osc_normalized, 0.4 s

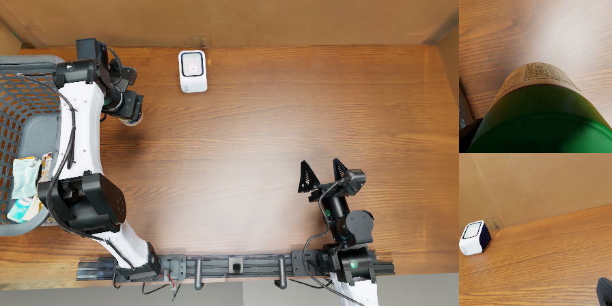R 245 -217 181, 99 16 -6, 13 -93 -33, 99. L 412 299 189, 22 1 -98, -17 -98 -4, 67. Camera 37 40 896, 32 -3 -95, -3 -100 2

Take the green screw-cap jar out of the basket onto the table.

[0.000, 0.000, 0.000, 0.000, 0.000, 0.000, -1.00, 0.060, -0.007, -0.561, -0.049, 0.121, -0.022, -0.25]
